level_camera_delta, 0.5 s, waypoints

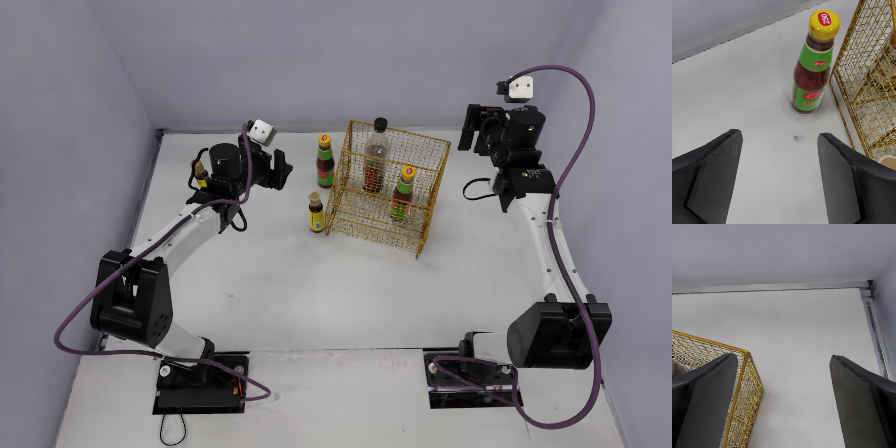R 319 620 609, 4 26 96, 100 -1 -4, 68. L -142 735 614, 49 26 83, 86 -3 -50, 54. Camera 950, 0 86 51, 100 0 0

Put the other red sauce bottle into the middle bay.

R497505500498498500500 L550506542507512498499
